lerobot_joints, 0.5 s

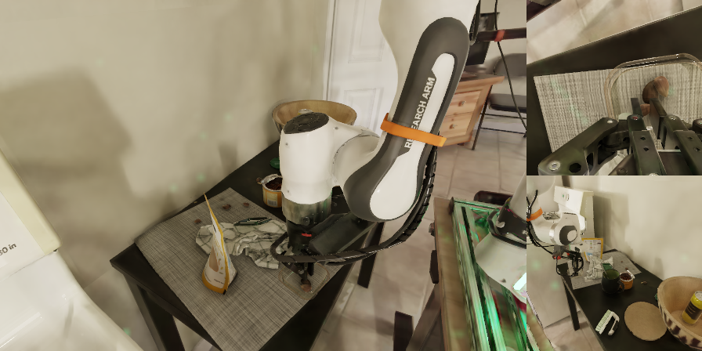R joints 13 17 8 -148 -8 163 57, 393 169 30, -4 -1 -100, 47 88 -2, 15. Camera 282 573 542, 38 -76 -54, -91 -42 -4
{"j1.pos": 13.2, "j2.pos": 17.0, "j3.pos": 8.2, "j4.pos": -148.1, "j5.pos": -8.3, "j6.pos": 163.1, "j7.pos": 56.8, "grip.pos": 17}

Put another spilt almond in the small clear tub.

{"j1.pos": 12.3, "j2.pos": 9.6, "j3.pos": 10.1, "j4.pos": -149.7, "j5.pos": -6.2, "j6.pos": 159.2, "j7.pos": 54.5, "grip.pos": 34}
